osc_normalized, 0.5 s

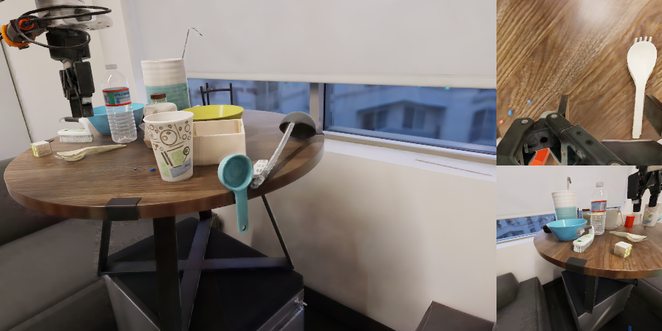R 407 77 105, -9 -13 -99, 20 97 -15, 75. Camera 71 -611 233, 74 57 -36, 59 -80 -5

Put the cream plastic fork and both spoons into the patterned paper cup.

[0.095, 0.146, -0.165, 0.248, 0.121, -0.061, 0.24]
